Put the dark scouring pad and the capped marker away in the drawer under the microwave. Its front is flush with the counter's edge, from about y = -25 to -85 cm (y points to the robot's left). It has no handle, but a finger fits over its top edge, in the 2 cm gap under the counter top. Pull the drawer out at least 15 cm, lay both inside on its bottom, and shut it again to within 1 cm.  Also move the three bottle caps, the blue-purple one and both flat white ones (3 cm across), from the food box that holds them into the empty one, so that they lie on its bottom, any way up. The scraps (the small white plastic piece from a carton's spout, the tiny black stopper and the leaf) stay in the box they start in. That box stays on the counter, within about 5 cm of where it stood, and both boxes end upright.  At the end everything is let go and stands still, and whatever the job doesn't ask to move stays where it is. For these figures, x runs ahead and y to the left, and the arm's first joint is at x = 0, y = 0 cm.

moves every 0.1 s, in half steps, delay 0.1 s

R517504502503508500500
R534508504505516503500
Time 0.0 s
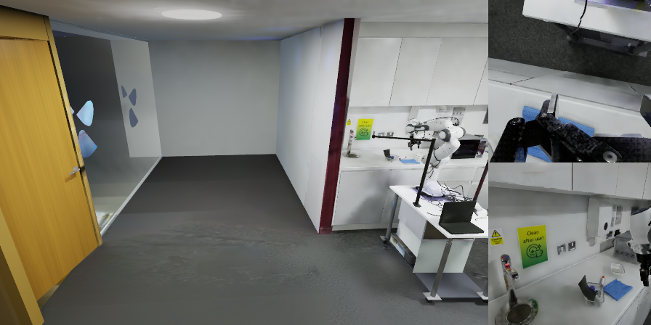C521 R973733941525595483405521479087e973656835

R583518508513536507500
R624530514519554511500
R659538514526568513500
R675540512528576513500
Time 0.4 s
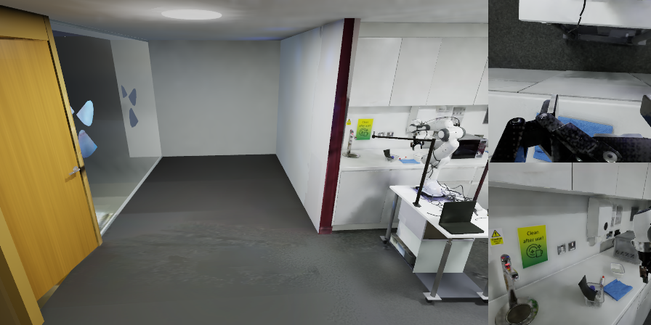C521 R987736943516597485401516502087e972656835

R678542509528580513500
R677542510527580512500
R675542514527580512500
R675544517524582511500
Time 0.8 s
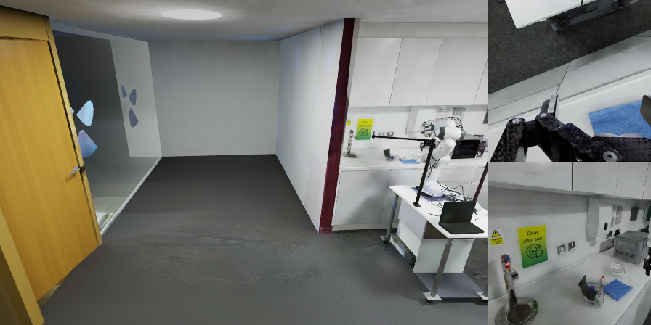C521 R999741945504600496410505542087e971655838

R674546520526582513500
R672546524524582514500
R673544528525582516500
R679544532525582519500
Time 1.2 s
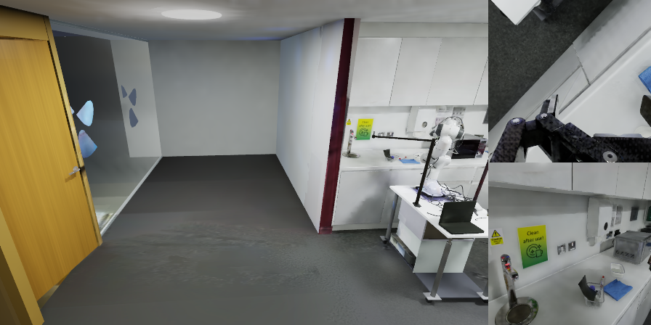C521 R999748946498599510434491575087e974652847

R679554532529578520500
R680566531532574521500
R674588526539564520500
R663600522542554518500
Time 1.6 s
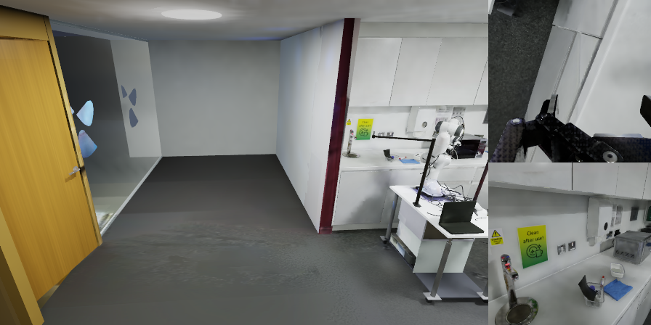C521 R999756950493595531470468590087e983650861

R621580517530534509500
R602582513528522506500
R576562519524514501500
R582576519535514503500
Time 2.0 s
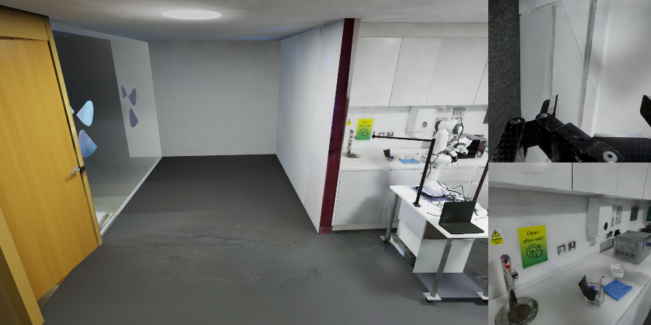C521 R999769951494587549489450586087e992652877

R570564514528510500500
R576596509541506503500
R585620507555504505500
R585636504562502504500
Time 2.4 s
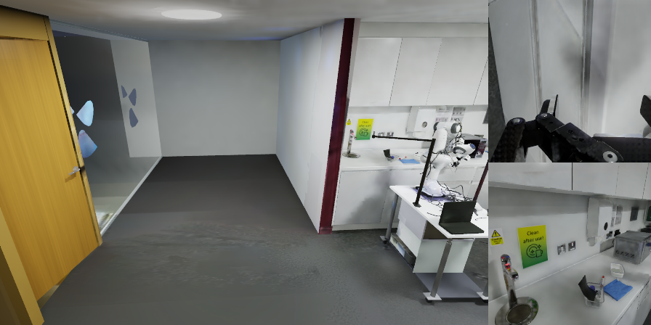C521 R999780953495574567497433574087e999659891

R587648500561500500500
R569624504547498498500
R554594511534496498500
R536550517520496497500
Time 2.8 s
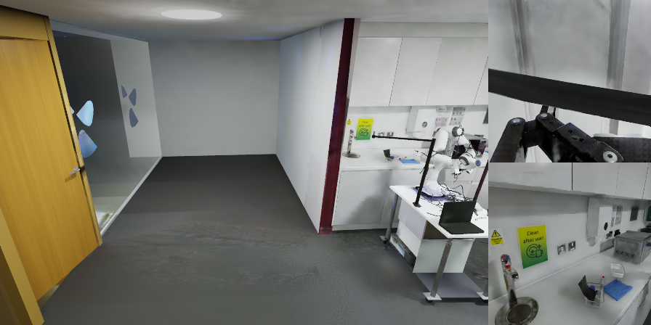C521 R999800950495554584500416554087e999672902

R525516521512496496500
R516494520509496495500
R510484515508498497500
R507486509508500497500
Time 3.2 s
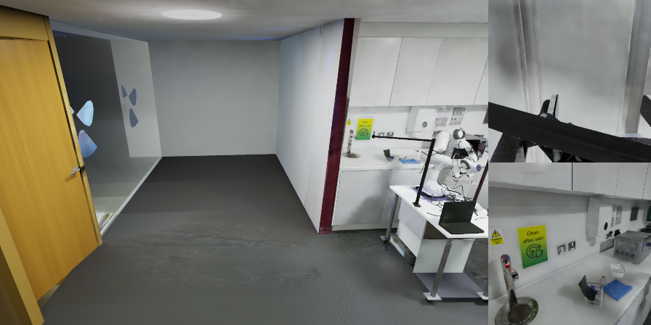C521 R999803952494552585498414552087e999678905

R505490503506500498500
R504492502
R503496500
hold
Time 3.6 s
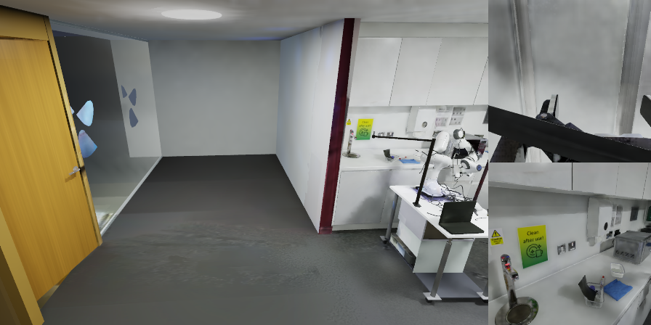C521 R999802953494550587497413550087e999678904

hold
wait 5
R499508511
R497516522
R497528541
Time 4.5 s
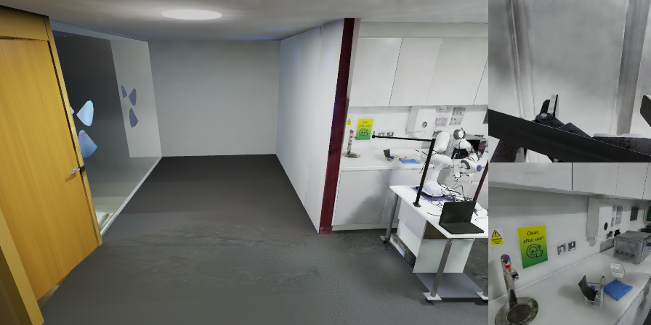C521 R999802954494549587497413548087e999679905

R497540551
R498546552
R501550550493500498500
R504548543493500498500
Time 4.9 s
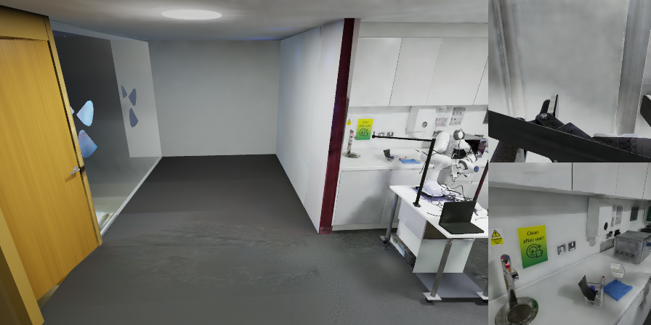C521 R999805962494546588498411546087e999682907

R505542539493500498500
R506536536493500498500
R503530539493500498500
R502528529488500497500
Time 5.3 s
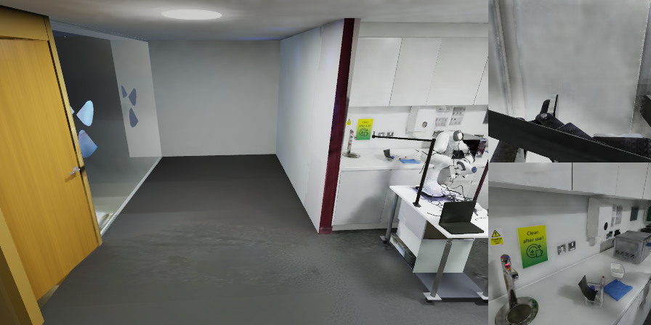C521 R999810966494547588497412547086e999685909

R502526516483500498500
R504526505480502498500
R506526498479502499500
R503522485478502502500
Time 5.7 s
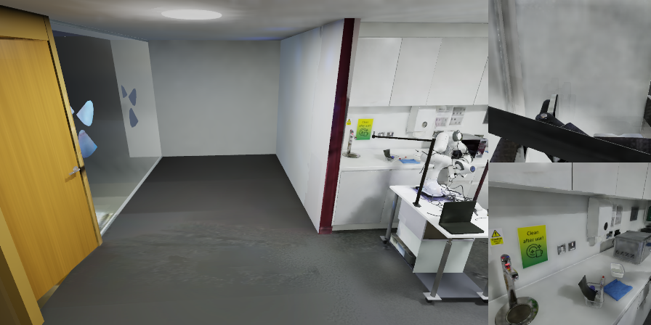C521 R999812968495551586495414551087e999686911

R503516472478502502500
R503514446468502502500
R505512419461502503500
R507508390447504501500
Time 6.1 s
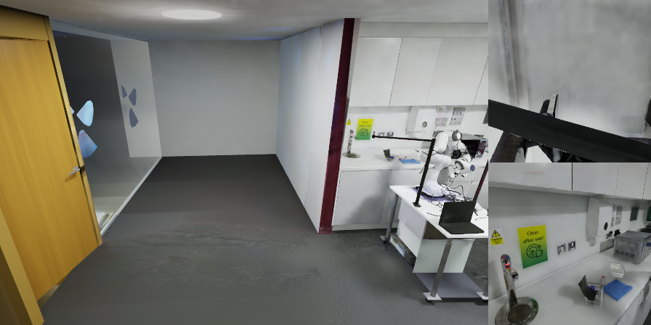C521 R999812966493556582494417556087e999684912

R509504363438506499500
R509500344433508497500
R509498334433508497500
R508496330435510495500
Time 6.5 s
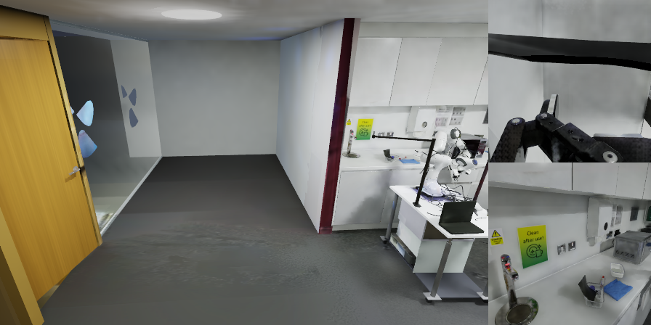C521 R999811952493575566492434575087e999679911

R507496331438510496500
R506494337439508494500
R505494343442508495500
R505494348442508495500
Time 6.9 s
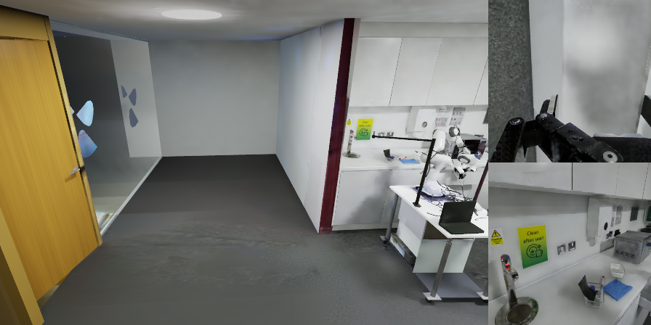C521 R999809933495589545492455589087e999674910

R502492355445508495500
R501496379452506495500
R500498400462506494500
R499502432473506496500
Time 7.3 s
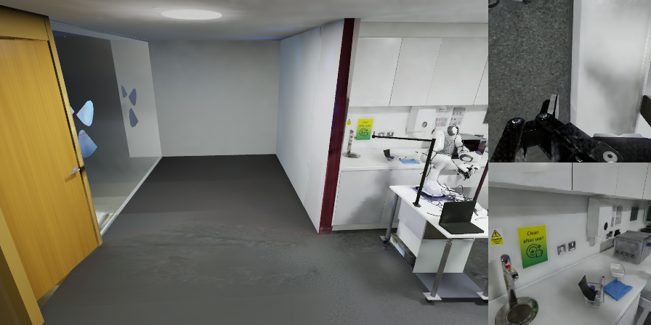C521 R999807917497596526492473596087e999672910

R497504454479504496500
R495504465485504497500
R495506471485504497500
R495506471486504496500
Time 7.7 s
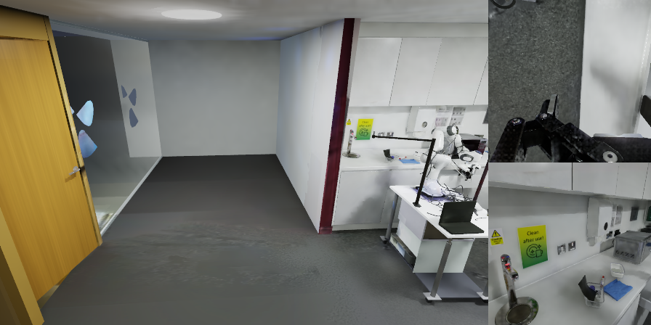C521 R999807915497597524492476597087e999672910

R495506471486504496500
R496506472488504497500
R496506472489504499500
R496508475492502499500
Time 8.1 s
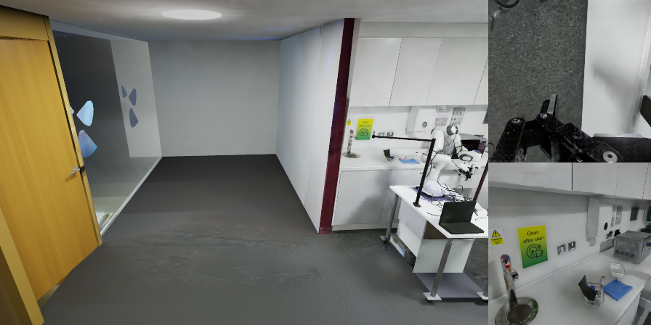C521 R999806914499598521493479598087e999672911

R495508478493502501500
R497508480494502499500
R495508481494502499500
R495508481
R495508481
R496508482
R496508482
R496508482
R496508482
R496508482
R496508482
R496508482
R496492488493502501500
R495474494490502500500
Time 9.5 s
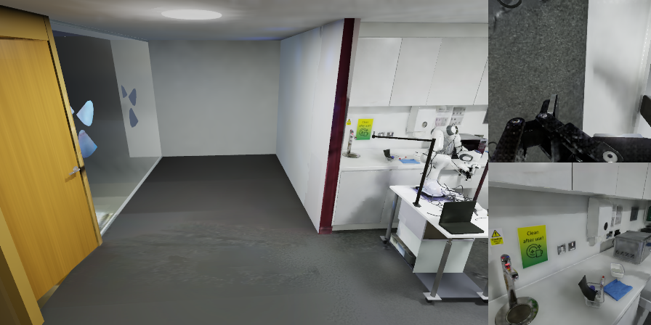C521 R999806914499598520494480598087e999671911

R493428511487500500500
R494386531486500498500
R490344559490500497500
R482318581496502501500
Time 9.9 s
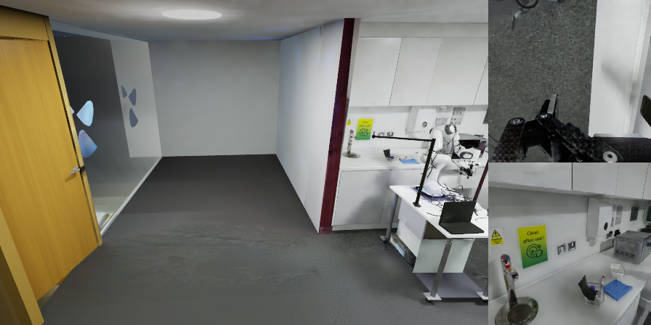C521 R999796914501600507492493599087e999668909

R464316600500502503500
R456320609499502506500
R436344625498500504500
R422366636497498505500
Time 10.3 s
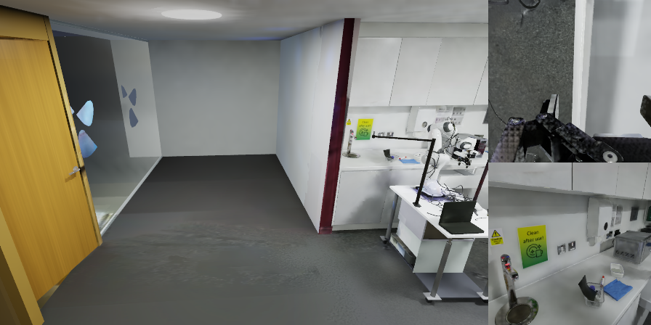C521 R999772928503600502492498600087e992659902

R405402647495496504500
R393430651495494504500
R385450648495494504487
R381460643492494503487
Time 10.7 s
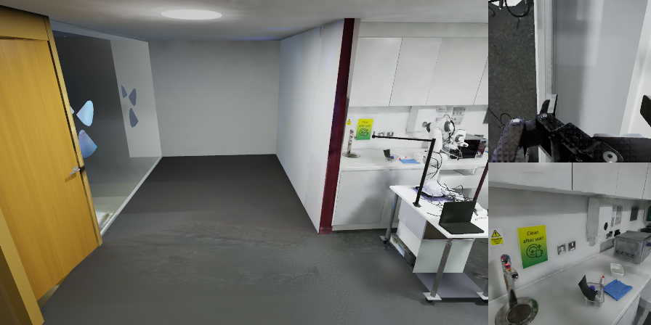C521 R999762951504600498488502599083e985656897

R379464637492494503491
R376464634491494502500
R373464626491492502500
R371464623488492502500
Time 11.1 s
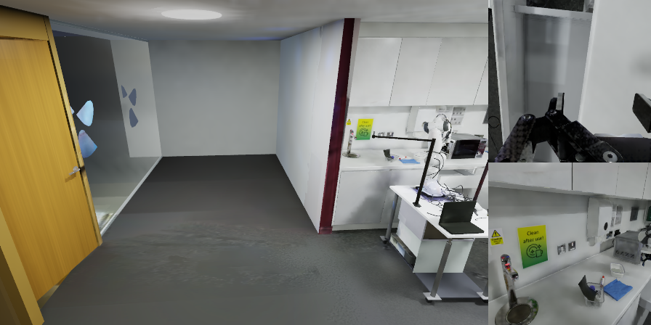C521 R999760972504600496483505598074e980656899

R366464617487492500500
R362466612486494498500
R356466604485494497500
R352466600485492497500
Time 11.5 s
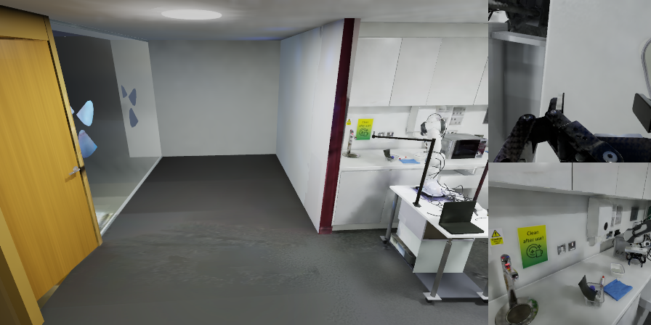C521 R999758989504600491478510597074e973658903

R347466593485492497500
R345466588485492497500
R339468580485492497500
R335468575485492497500
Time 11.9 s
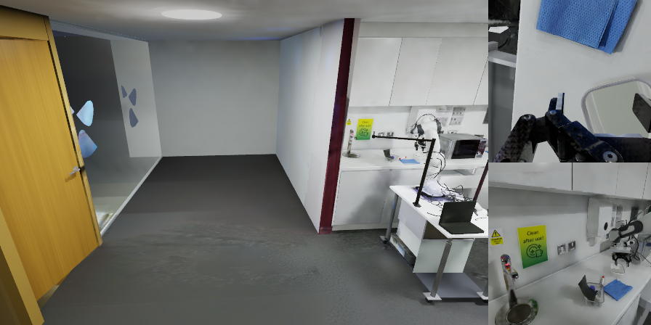C521 R999756999507599485473516595074e966661907

R329468567485494497500
R325470562485494497500
R321470555486494498500
R318472550486492498500
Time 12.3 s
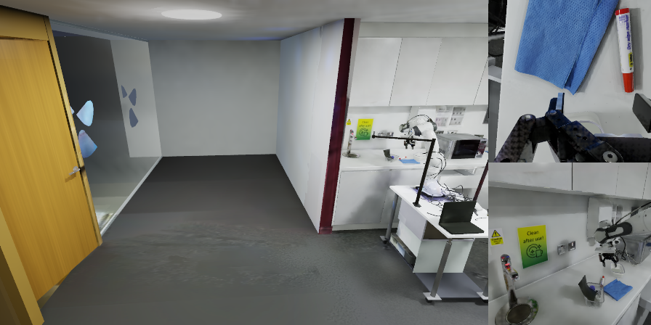C521 R995754999511597480469523592074e959665911

R314472543484492500500
R311474538484492500500
R310474531484494500500
R309476526486494498500
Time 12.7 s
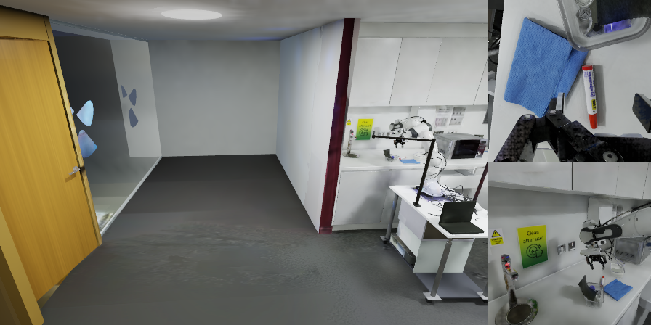C521 R968752999513596475464528589074e952671916

R321478519487494500500
R335478514487494500500
R374480508488496502500
R407482508491496502500
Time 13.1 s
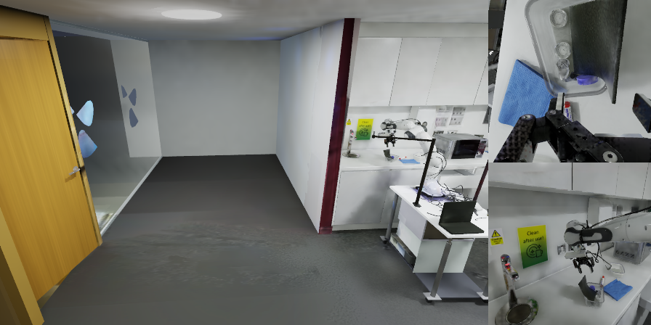C521 R943750999516594471462533586074e946678920

R445486505492498503500
R468486502494500505500
R479488499494502505500
R482486496495502507500
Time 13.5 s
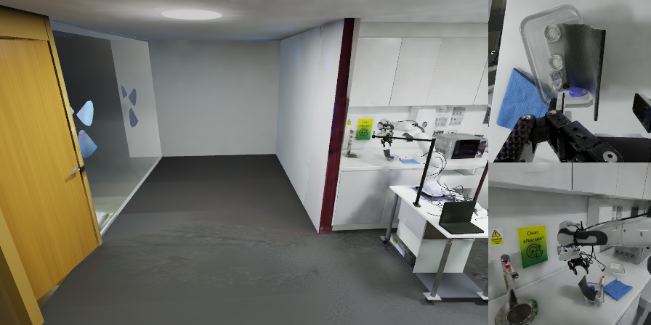C521 R939750999518594471461534585074e944682923

R478486495495502507500
R477488493495502507500
R481490495495502504500
R488494497
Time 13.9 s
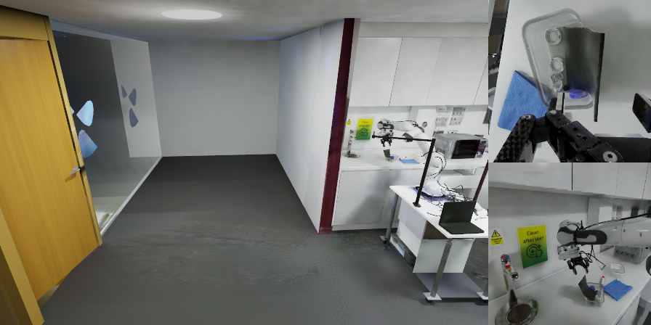C521 R937749999516594469461535585074e944683924

R494498499
hold
hold
hold
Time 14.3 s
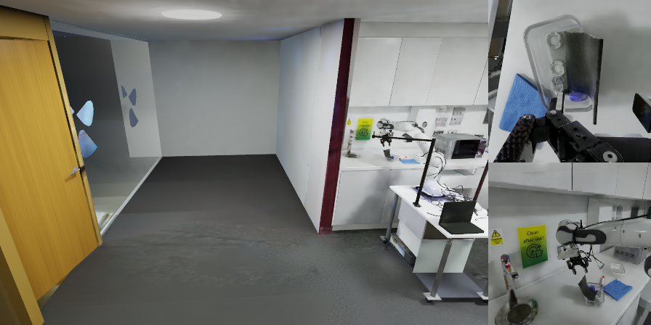C521 R937749999516593468461536585074e945684925

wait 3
R501510494
R503522490
R505546481
R506566472
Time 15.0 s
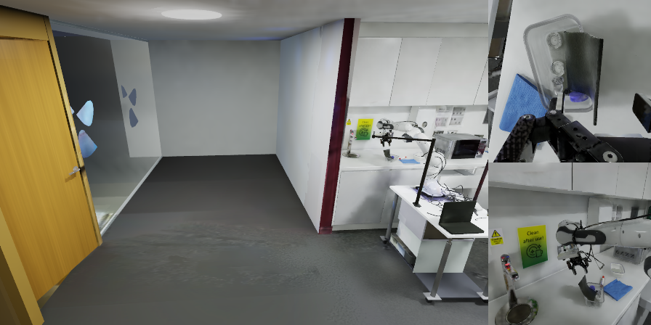C521 R937750999516593467461536585074e944684925

R506574469
R507570467
R508552468
R509536470
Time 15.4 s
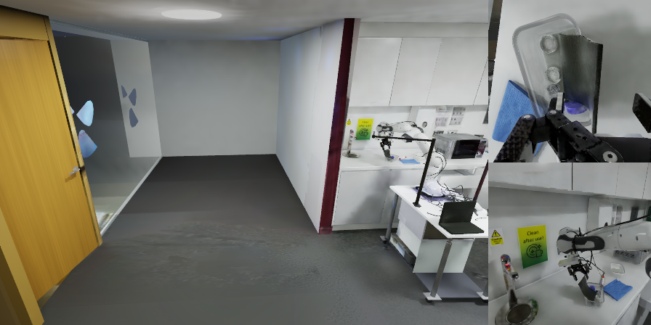C521 R937761999516593466462537585074e943683923

R509514475504500502460
R509498480504498502460
R508490484504498502460
R506486488506498501460
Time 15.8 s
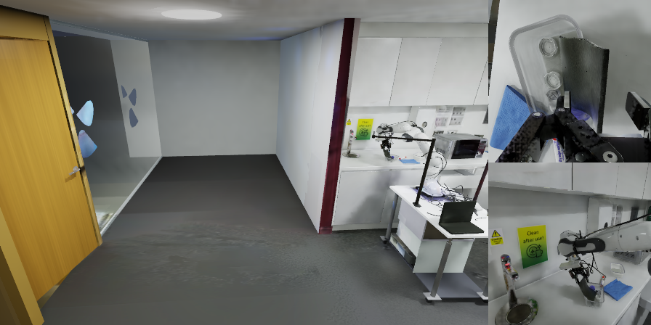C521 R938763999515593466463537585053e942682922

R506490488506498501460
R506494488504498499460
R506498488504498499465
R507500489504496499474
